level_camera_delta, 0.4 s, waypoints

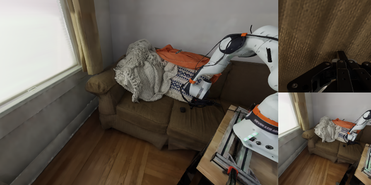R 586 781 812, -1 100 9, -100 0 -3, 0. Camera 795, 4 60 80, 100 -6 0

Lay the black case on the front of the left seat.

R467456486500506500553
